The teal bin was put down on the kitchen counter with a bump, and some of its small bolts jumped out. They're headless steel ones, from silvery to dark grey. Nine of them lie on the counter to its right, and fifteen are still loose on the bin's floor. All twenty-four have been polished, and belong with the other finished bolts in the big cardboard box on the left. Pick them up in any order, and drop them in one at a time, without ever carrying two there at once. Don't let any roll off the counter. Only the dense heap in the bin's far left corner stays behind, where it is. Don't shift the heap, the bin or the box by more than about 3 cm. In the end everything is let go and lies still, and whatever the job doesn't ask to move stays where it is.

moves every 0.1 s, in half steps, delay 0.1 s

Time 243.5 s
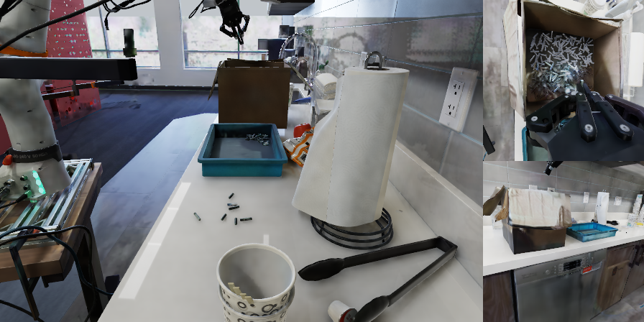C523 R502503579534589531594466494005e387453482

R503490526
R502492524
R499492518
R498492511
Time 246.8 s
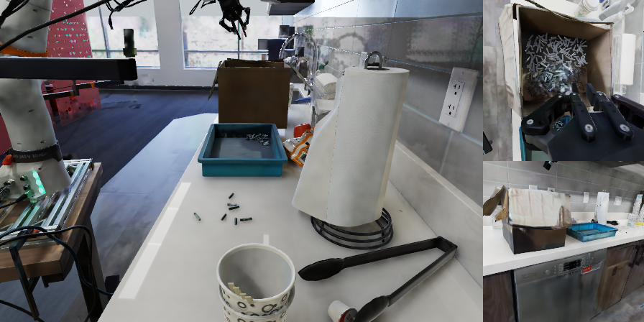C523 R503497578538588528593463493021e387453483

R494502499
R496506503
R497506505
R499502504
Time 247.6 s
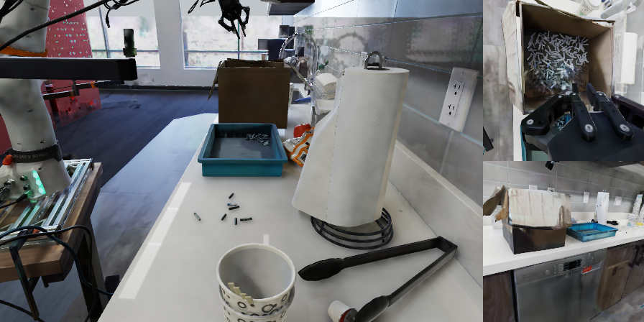C523 R502497577536589529593464494021e386452482

R501498504
R501498504
R502498502
R504498501
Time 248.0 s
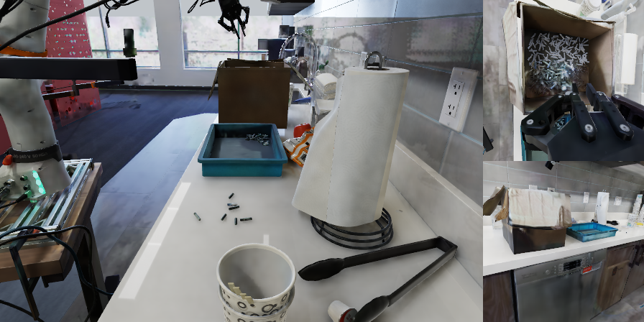C523 R502497577536589529593464494021e386452482

R504498501
R524520467498504500500e507502495
R575578370489510506500e520504478
R631662223478520514500e537508450
R616648250480518512500e534508455
R577606327487512508500e525506469
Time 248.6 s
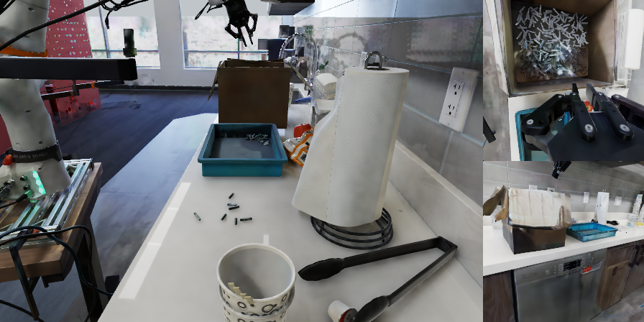C523 R512508556534592522594467491021e388452478

R567648249485516515500e530508456
R536610322488510512500e519506470
R534686148482522524500e527508436
R520642226487516519500e523508449
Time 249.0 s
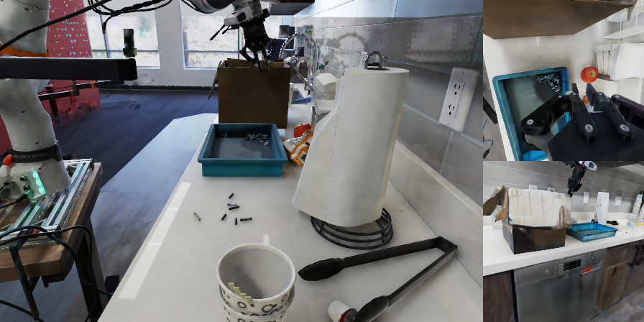C523 R523527520528595511595473485021e392453471

R507600311492510512500e516506464
R468642223492518520500e518508444
R465606305493512516500e511506461
R407664167493522526500e511508431
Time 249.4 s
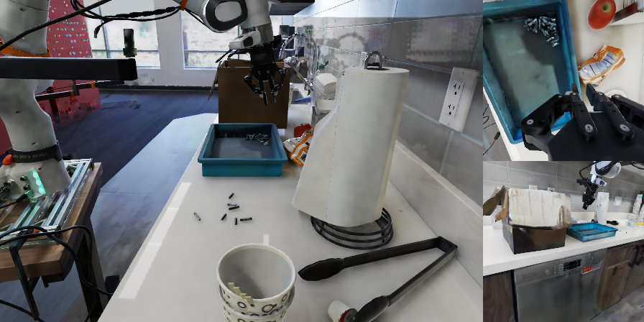C523 R523547478519598504596482477021e395454462

R425622254495516519500e508508448
R371646203499522525500e506508432
R405598308499514516500e504506455
R378602307501516518500e501506451
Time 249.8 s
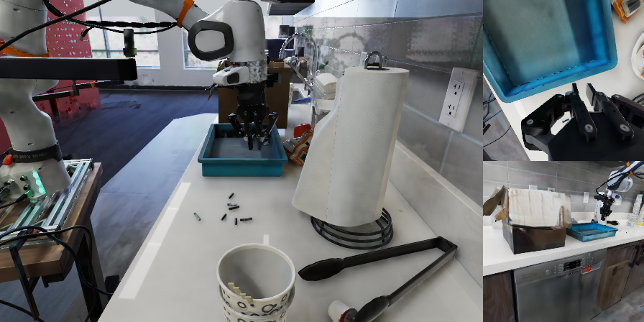C523 R508567433507600500594493467021e395454453

R395580355501512514500e499506464
R430554409500508508500e500504478
R470530459
R499510496
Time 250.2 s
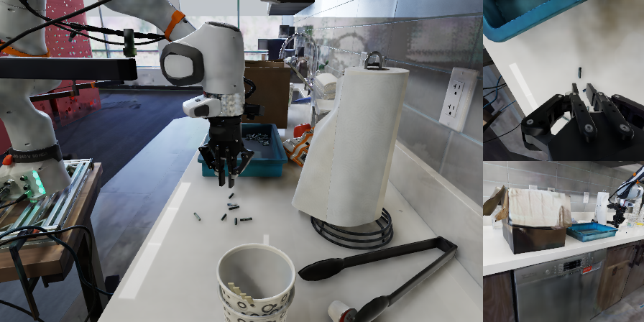C523 R492579409499600501591501459021e395455446

R512502512
R512500512
R512500508
R509500506
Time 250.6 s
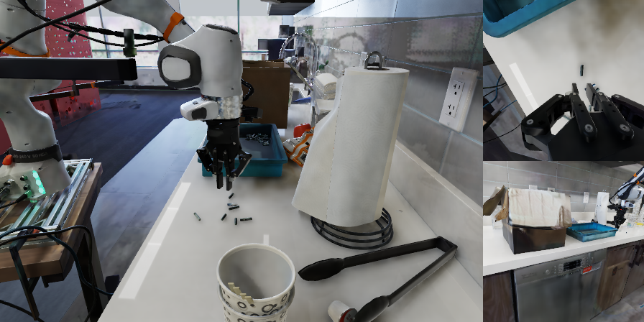C523 R492580409500600500591501459021e395455446

R506502501
R506502497
R503502493
R503502493
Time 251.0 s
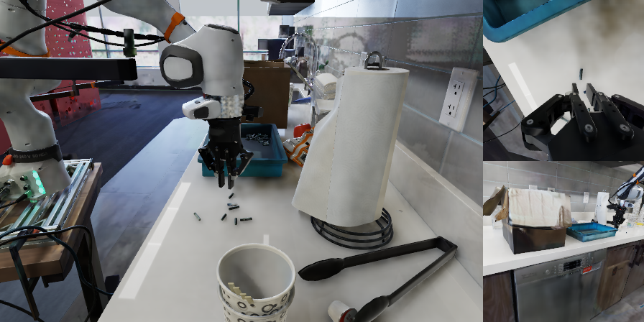C523 R492579411500600500592500460021e395455447

R503502495
R504502497
R504502499
R504502499
R504502499
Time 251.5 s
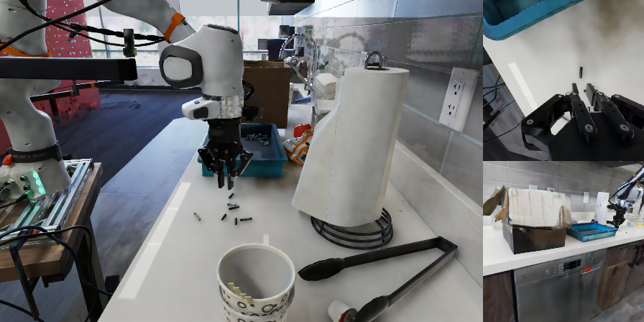C523 R492580410500600500592500460021e395455447

hold
hold
hold
hold
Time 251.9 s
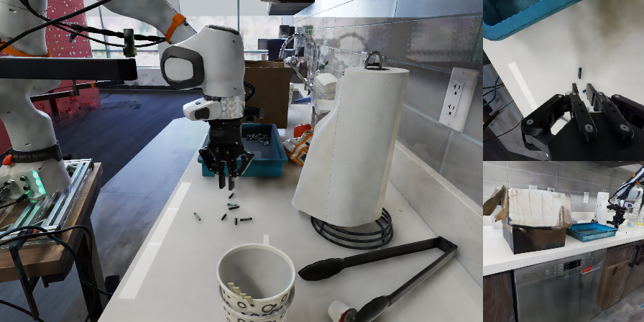C523 R493580410500600500592500460021e396455447

hold
R506516509
R514536520500498500500
R516544519
R515548515
R510540508
R507528505
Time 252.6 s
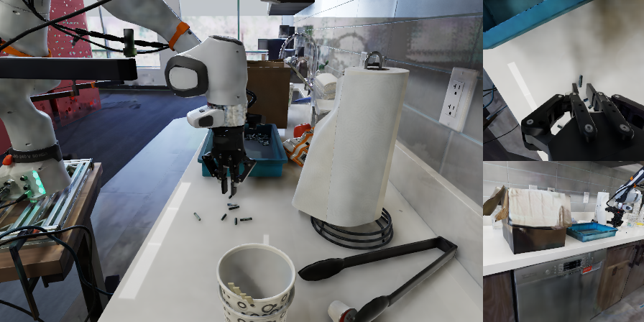C523 R494586412499600499592500461021e398457447

R505516503
R505508503
R505504503
R503504504
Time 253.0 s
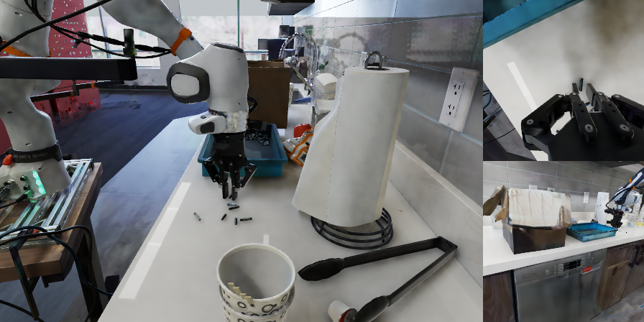C523 R495588412499600499592500461021e400459447

R503504504
R503504504
R503502504502500500480
R503502504502500500480
R501502504502500500483
R499502504502500500493
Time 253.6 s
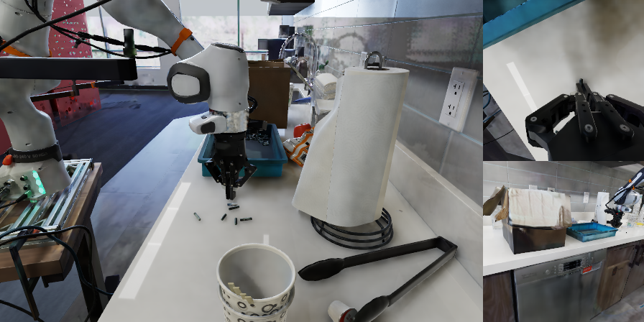C523 R495588412500600499592500461006e400459447

R499482504
R499462506
R500430531
R496400554
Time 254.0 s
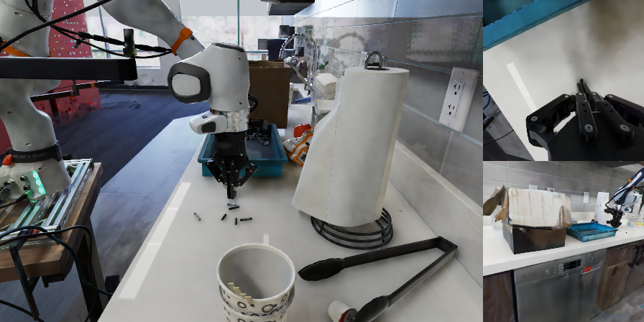C523 R496587413501600500592499461005e400458447

R490380587502498502496
R485368613502496502496
R479372628504494499496
R474382635504494499496
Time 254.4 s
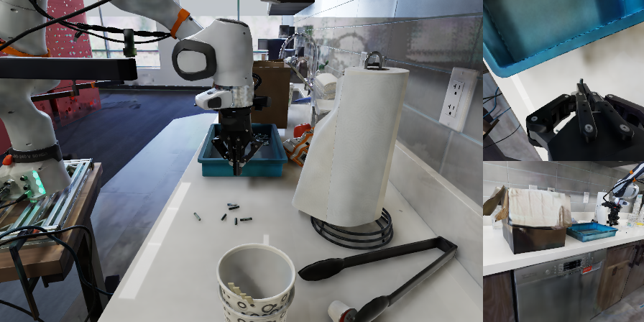C523 R500574424503600502592498462005e395454450

R468392634504494497496
R464400635504496497496
R464404633504496497496
R464406635505494495496
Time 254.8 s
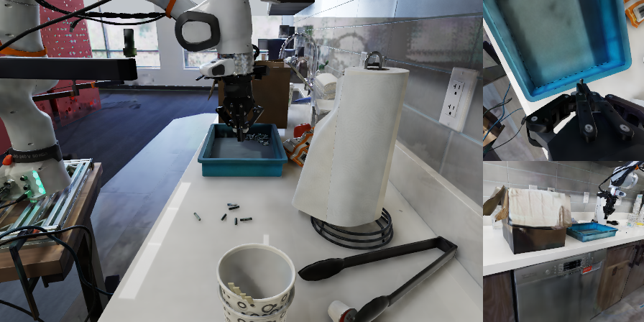C523 R502559445506600504594496465005e387449455

R464406633507494495496
R465406631507494495496
R465406629507494495496
R467406628507492493496
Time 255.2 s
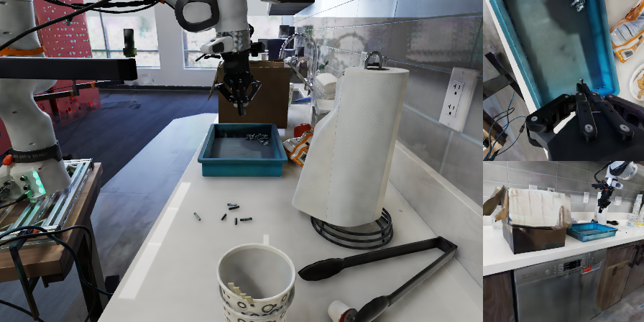C523 R502547467511599508595492468005e380446460

R471406629507492493496
R473406629507492493496
R477406628505492493496
R481406626504492491496
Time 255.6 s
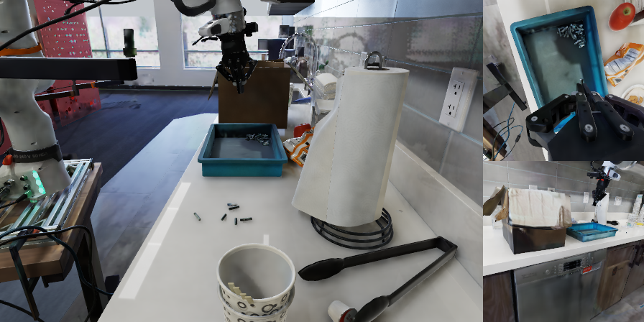C523 R501535488516598513595488473005e375444463

R483406625506492491496
R485406625506494491496
R487406625506494491496
R489406624504494491496
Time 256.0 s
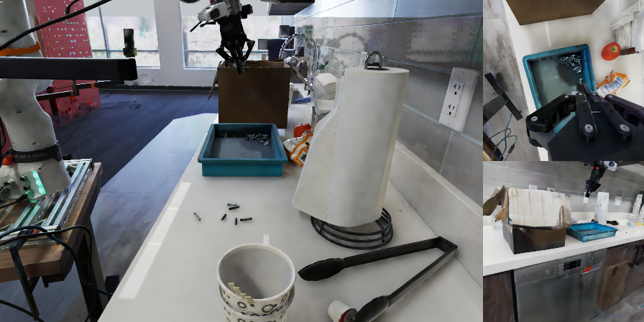C523 R502522509523596518595482476005e372443465

R488416608503494493496
R491428591501494496496
R494438576499496496496
R499458547
